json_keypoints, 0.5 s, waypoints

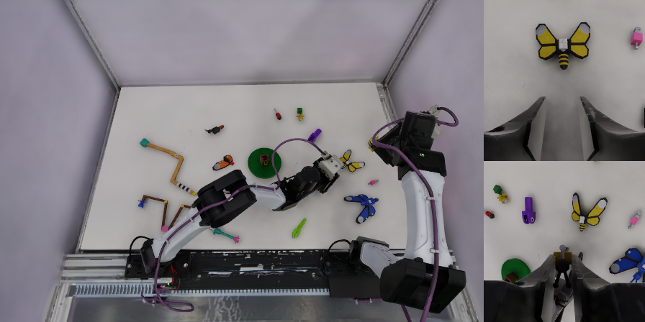R 292 -357 228, 69 -19 -70, -61 -66 -43, 17. L 301 -270 38, 56 -79 -23, -82 -57 -2, 33. Camera -150 17 968, 48 2 -88, -1 -100 -3
{"right": {"points": [209.5, -334.7, 312.5, 303.5, -344.5, 236.2, 280.5, -369.3, 220.3]}, "left": {"points": [233.1, -174.7, 65.6, 278.9, -285.3, 37.5, 322.2, -254.9, 38.4]}}

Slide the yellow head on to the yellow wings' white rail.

{"right": {"points": [208.1, -334.7, 311.1, 296.5, -350.3, 230.7, 284.1, -363.6, 222.2]}, "left": {"points": [244.8, -195.3, 66.3, 293.1, -306.5, 46.5, 335.8, -275.4, 46.2]}}
